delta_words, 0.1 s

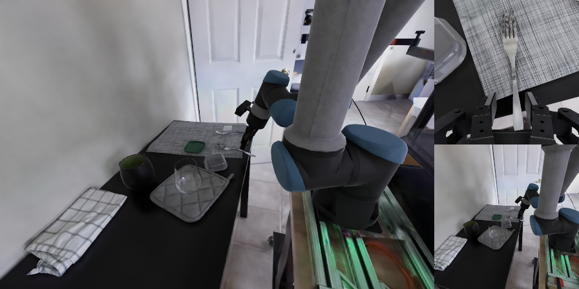R 95 413 637, -30 94 17, 49 0 87, 34. Camera 467, -3 54 84, 100 6 0

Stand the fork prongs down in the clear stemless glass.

R down 3 away 2 ccw 1 close 1
